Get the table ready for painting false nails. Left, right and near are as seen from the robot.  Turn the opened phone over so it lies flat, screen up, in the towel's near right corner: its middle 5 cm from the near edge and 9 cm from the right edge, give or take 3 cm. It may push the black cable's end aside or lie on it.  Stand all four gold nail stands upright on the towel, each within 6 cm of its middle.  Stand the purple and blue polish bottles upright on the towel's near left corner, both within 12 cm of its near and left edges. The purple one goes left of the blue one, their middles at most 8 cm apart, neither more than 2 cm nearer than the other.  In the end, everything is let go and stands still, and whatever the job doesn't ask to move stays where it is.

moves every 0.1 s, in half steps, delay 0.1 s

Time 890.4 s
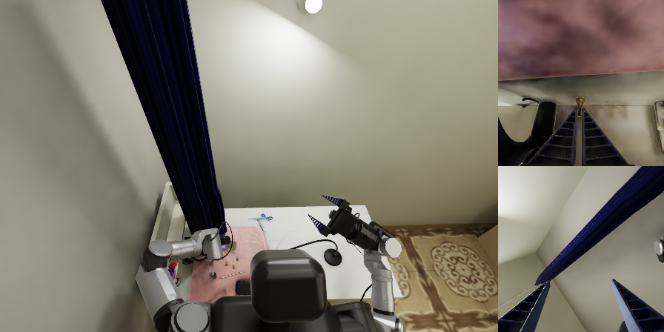C548 R553689376417462540445560442084e603742291 L408796377438577515482504402008e417704332

L508496499500500500504
L514490497
L523486494500500496500
L525484494
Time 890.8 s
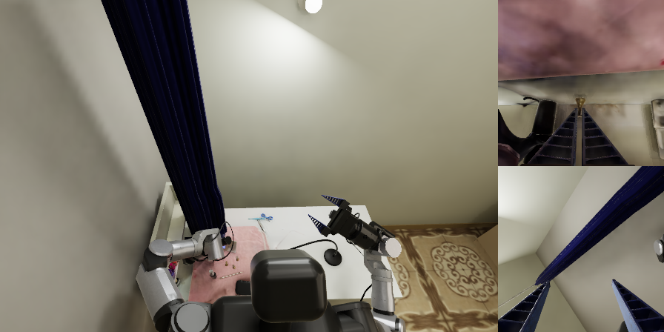C548 R553689376417462540445560442084e603742291 L410795376438577515482504402008e417703332

L523482492500500494500
L523482492498500494500
L521480492498498496500
L521482490500498496500
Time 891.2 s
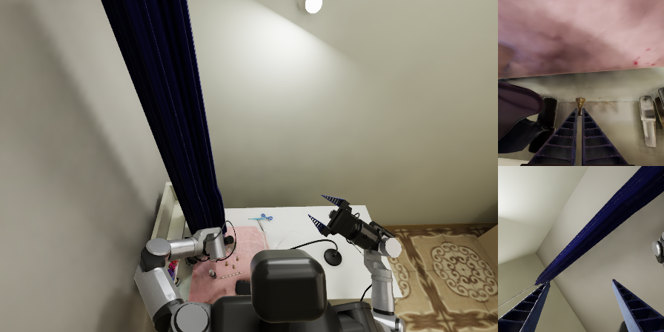C548 R553689376417462540445560442084e603742291 L415792374441579513482504402008e416701332

L519482487500500494500
L519482485
L519482485500500494500e498474504
L519484483500498494500e498472504
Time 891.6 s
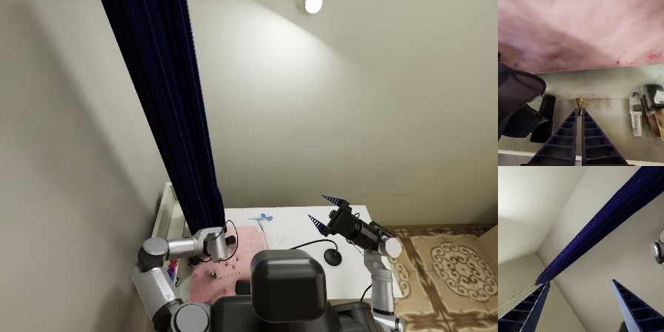C548 R553689376417462540445560442084e603742291 L419789371444582513483504402008e415698332

L515482485500500496500
L515484481498500496500
L509488487
L506492494500500496500
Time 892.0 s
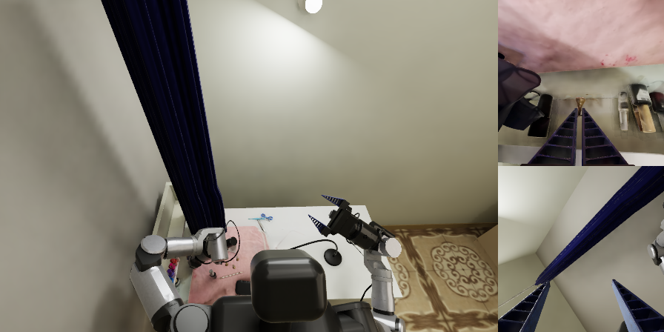C548 R553689376417462540445560442084e603742291 L421786367446583512484504401008e414695332

L502494494
L504494494
L504496494e504484504
L504496496e504480504
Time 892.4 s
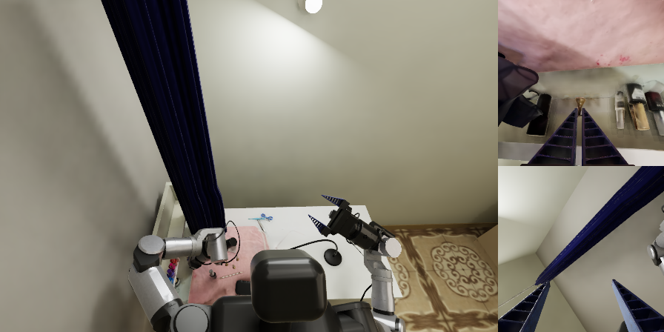C548 R553689376417462540445560442084e603742291 L422785366447584512484504401008e413694331

L502494496
L504496496500500498500
L502498496
hold
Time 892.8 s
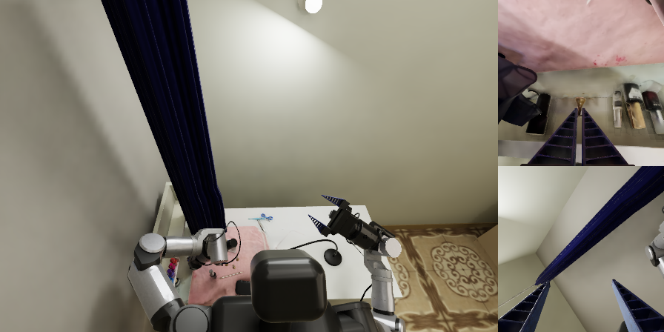C548 R553689376417462540445560442084e603742291 L422784365447584512484504401008e414692332

hold
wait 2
L518502505498512498500e502504502
L559508512496542498500e512518507
L613516519494576498500e523536512
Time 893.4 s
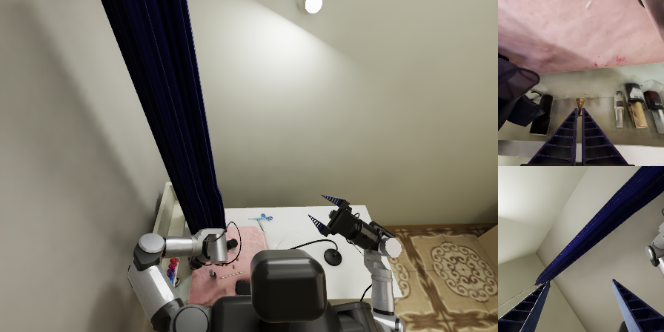C548 R553689376417462540445560442084e603742291 L427785367450584519471504404008e415694332

L660516510494596498500e533548515
L677506499498596496500e535552513
L661494490502582494500e530546506
L607490488504552494500e518530503
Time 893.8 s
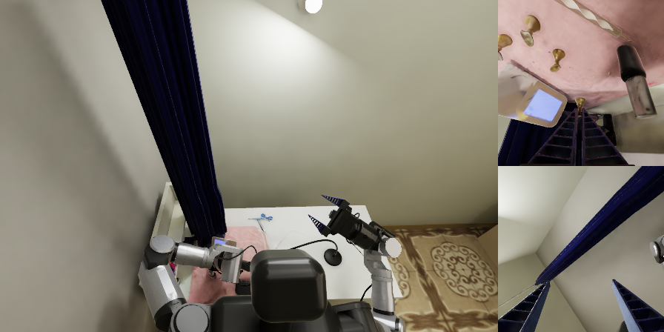C548 R553689376417462540445560442084e603742291 L456786369470585542422504437008e420701334

L543496491502520496500e506512500
L508500497
hold
hold
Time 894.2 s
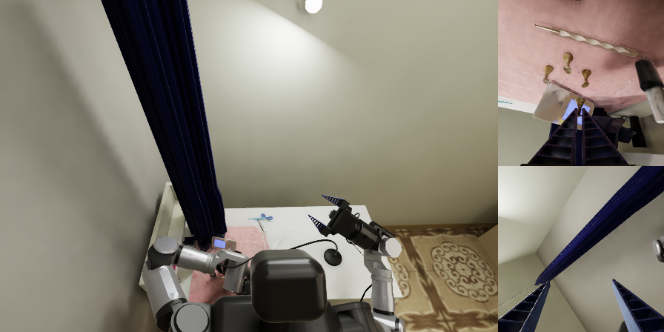C548 R553689376417462540445560442084e603742291 L466785368479585548414506450008e422704335

hold
L502506504502504502500
L505512508504506504500
L505518512504508506500
L507520515504510506500e523490514
L507520515504508506500e525488514
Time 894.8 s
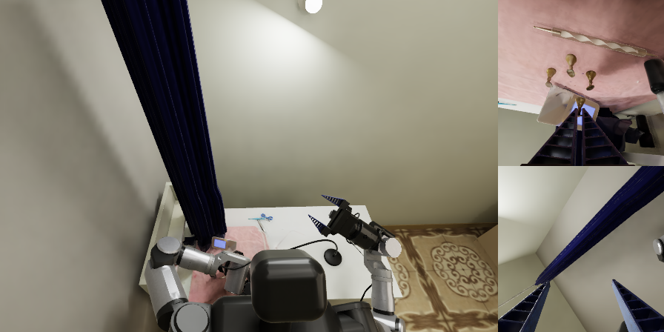C548 R553689376417462540445560442084e603742291 L467788370479583551411505455008e424705335

L507518519506508506500
L505520516506506504500
L503522512504506504500
L504522506502506504500
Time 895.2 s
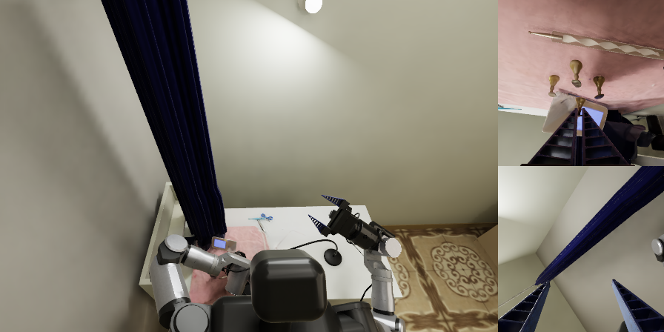C548 R553689376417462540445560442084e603742291 L469792374479581555409504460008e428705337

L502520504
L500514502
L498508502
L500504500
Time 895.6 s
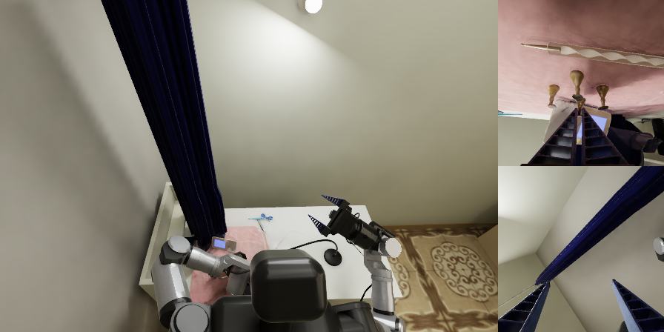C548 R553689376417462540445560442084e603742291 L469794374479580556408503461008e429707337

hold
L500502500500500500523
L500502500500500500523
L500502500500500500516
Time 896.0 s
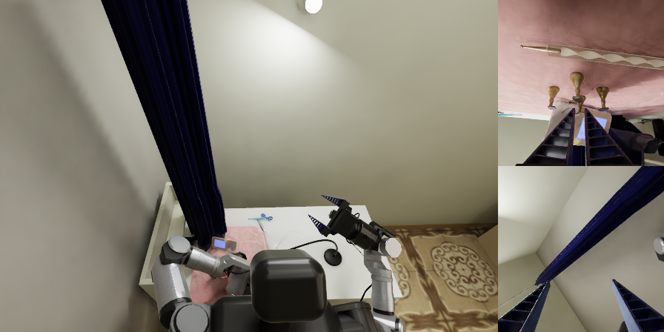C548 R553689376417462540445560442084e603742291 L469795374479580556408503461028e429707337

hold
hold
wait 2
L500490500
L498480502498500500500
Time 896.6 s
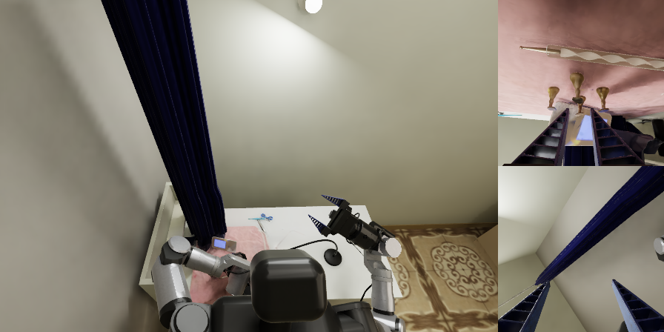C548 R553689376417462540445560442084e603742291 L469795374479580555408503461030e428706337

L496474506494498496500
L497472508490494493500
L499472508487492491500e489452507
L501474512485492489500e490446505
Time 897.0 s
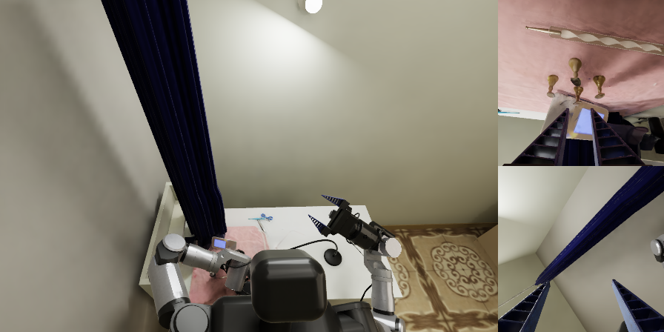C548 R553689376417462540445560442084e603742291 L468790374481586548410503458030e426701337

L497476514489492491500
L497480512488492493500
L501486508488494493500
L501486510492496493500e500464502
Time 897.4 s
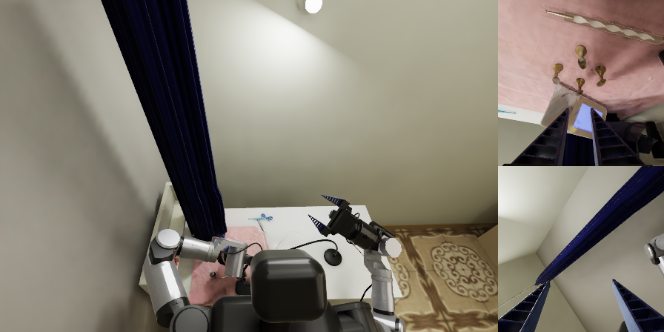C548 R553689376417462540445560442084e603742291 L468787376483591539412504453030e424694337

L500492506e504472504
L496494506
hold
hold
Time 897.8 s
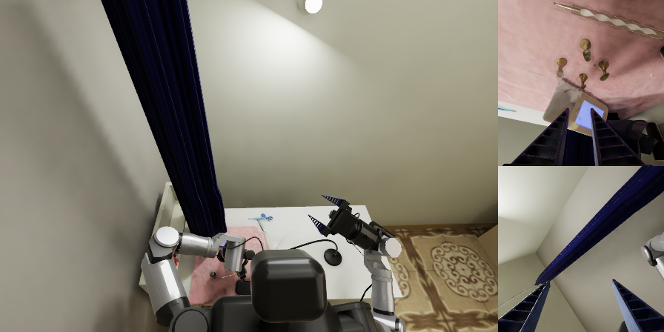C548 R553689376417462540445560442084e603742291 L468786376484591537412505452030e424691338

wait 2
L498498498498496500500e502496500
L489498491496492500500e504486502
L475496484496484502500e506472502
L460494475494476504500e508460503
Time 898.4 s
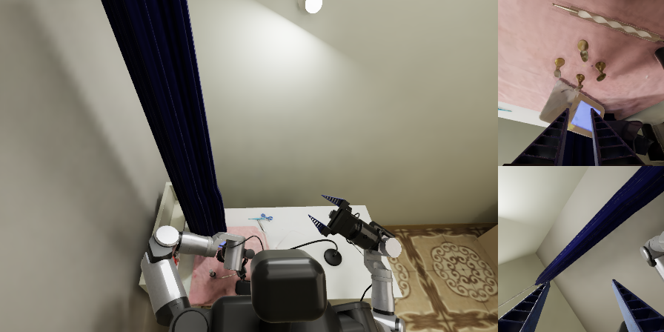C548 R553689376417462540445560442084e603742291 L465786374482592534416503446030e425687338

L448490468492468503500e510446501
L433482463492456503500e510434499
L421472458496446506500e510426495
L413460455497438508500e511422489
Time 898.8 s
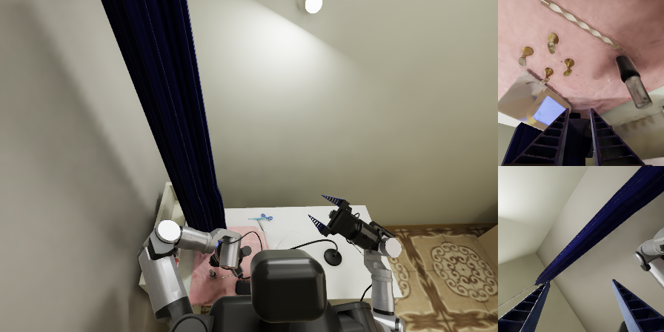C548 R553689376417462540445560442084e603742291 L455784367473593523433499426030e426677338

L409452451501428508500e511416481
L409442451508418507500e510414473
L416436446512412507500e509412465
L426432446518406505500e507416458
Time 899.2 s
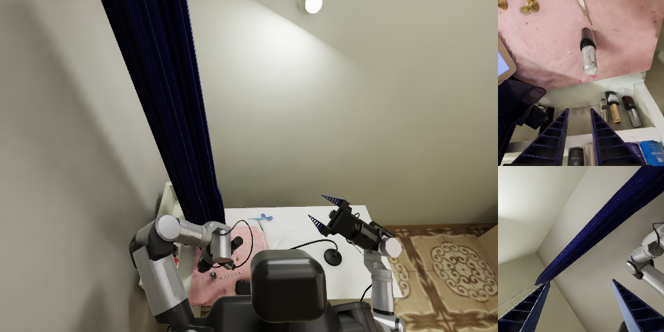C548 R553689376417462540445560442084e603742291 L434772354460592503491499400030e428659332

L440434447522404504500e506420452
L456436451524402502500e502426446
L471440454526404498500e500432444
L485446463526406496500e498438442
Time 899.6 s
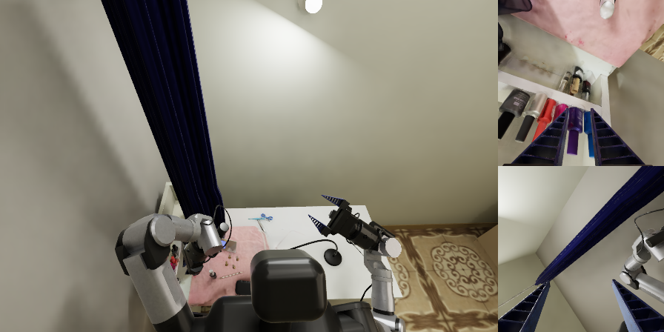C548 R553689376417462540445560442084e603742291 L425760343463592490559515420030e429644322

L496454470525412494500e498450444
L504460478525422494500e496458448
L509466485521432494500e496466452
L513474491517444493500e497476462
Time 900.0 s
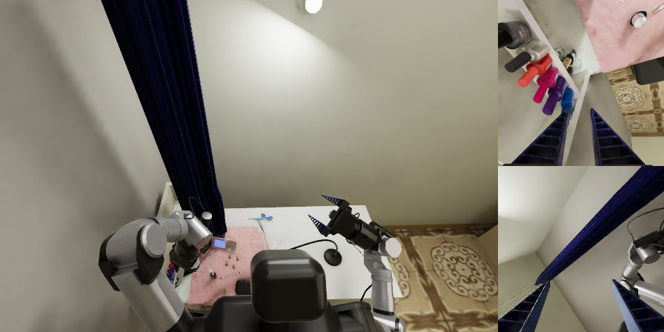C548 R553689376417462540445560442084e603742291 L426752338474596487593521469030e428635312

L510482497512458495500e496482472
L506490498506476496500e497490482
L502496498502492498500e499496492
hold
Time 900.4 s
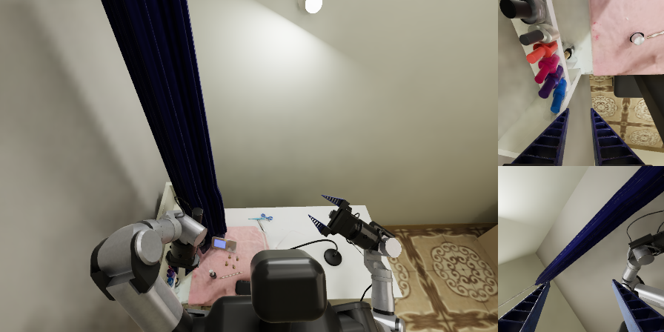C548 R553689376417462540445560442084e603742291 L427749337479597487597519489030e428632308

hold
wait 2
L492498499502498498500
L482496499
L474496498
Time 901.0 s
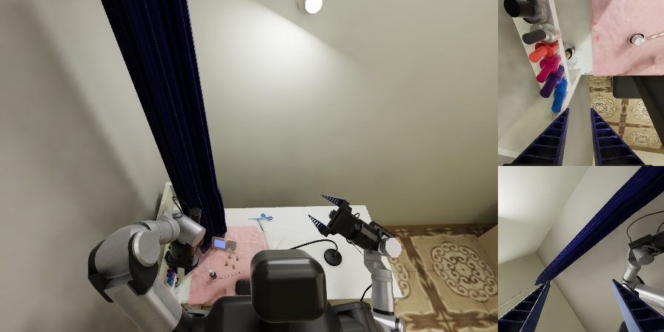C548 R553689376417462540445560442084e603742291 L426749337480597488598519490030e426632307

L472498498500498500500
L472500500
L472502498500496500500
L474508496
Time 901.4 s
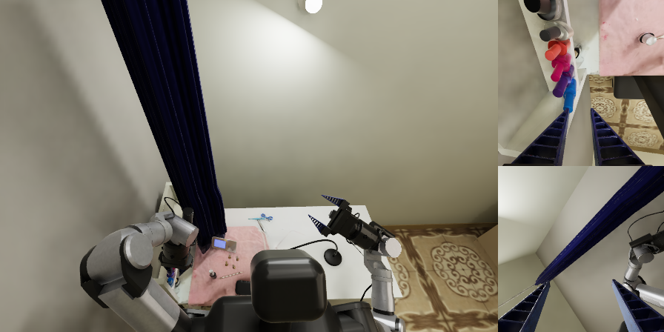C548 R553689376417462540445560442084e603742291 L420749337481597488598518492030e423633305

L476512496500498498500
L482518495
L486522493
L492516493
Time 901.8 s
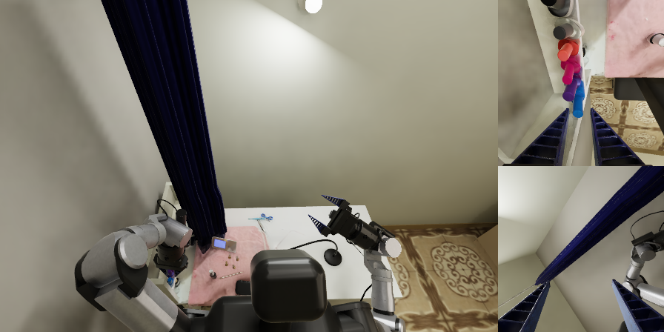C548 R553689376417462540445560442084e603742291 L416752336482598489598518492030e420635305

L494516494498498500500
L496518494
L496516494
L496514494
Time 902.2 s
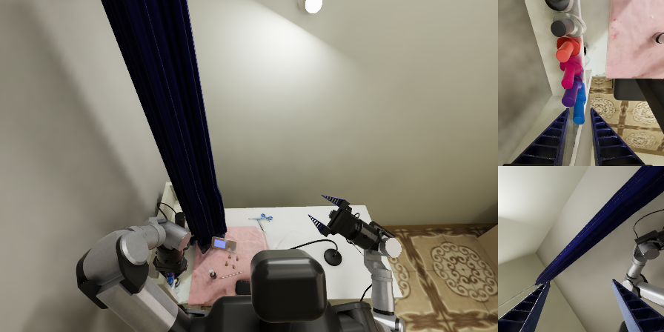C548 R553689376417462540445560442084e603742291 L416755335482598488598517493030e420636306

L497514492
L496510494
L498506496
L498504498
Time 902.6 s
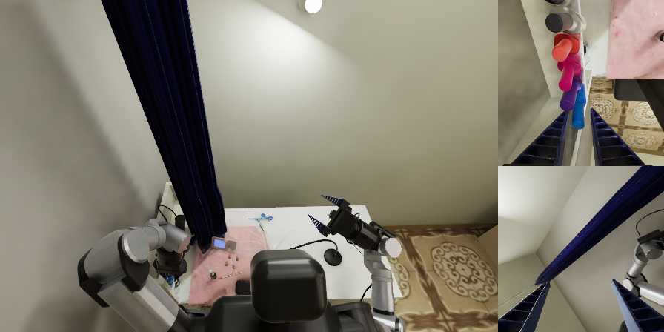C548 R553689376417462540445560442084e603742291 L415757334482598488598517493030e420636307

hold
L498500498500498500492
L498500498500498500492
L500500500500500500484
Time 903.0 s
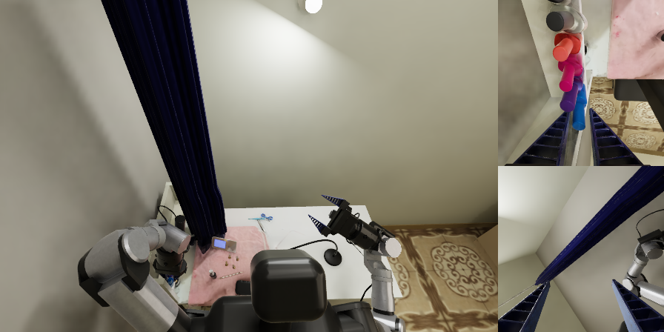C548 R553689376417462540445560442084e603742291 L415757334482598488598517494023e420636307

L500500500500500500485
L500500500500500500488
L500500500500500500489
L500500498500500500493
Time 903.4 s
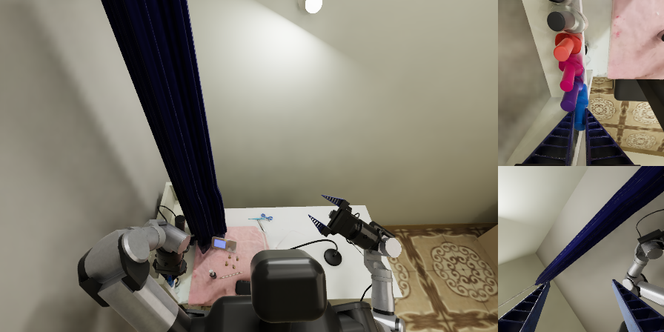C548 R553689376417462540445560442084e603742291 L415757334482598488598517494015e420636307

L500500498500500500494
L506498500500500500494
L510498501
L512496499
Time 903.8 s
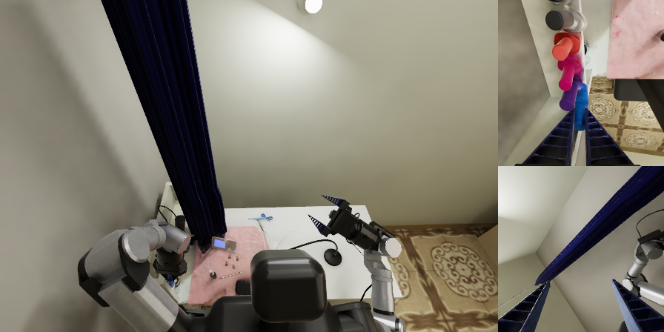C548 R553689376417462540445560442084e603742291 L416757334482598488598517494015e420636307

L506498498
L506498500
L508500501498500502490
L510500501
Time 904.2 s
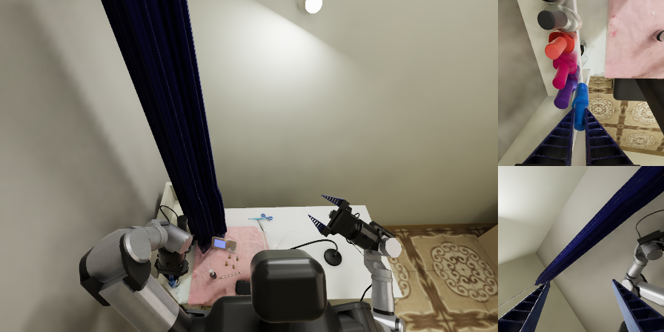C548 R553689376417462540445560442084e603742291 L418757334482598487598517494015e421636308

L508500501
L506500500
L506500500498498502490
L506500500
